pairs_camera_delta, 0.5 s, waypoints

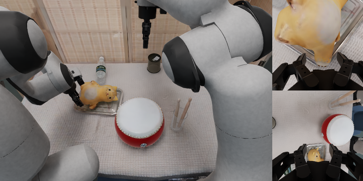R 45 -218 784, -2 86 52, -9 51 -85, 55. L -311 50 928, 16 57 80, 51 65 -56, 75. Camera 804, -2 -65 -76

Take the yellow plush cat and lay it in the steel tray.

R: rotation rx=+0.0 ry=+0.1 rz=+0.0 grip=+1 | L: position x=-6 y=-24 z=-33 rotation rx=-0.1 ry=+0.1 rz=+0.0 grip=+1
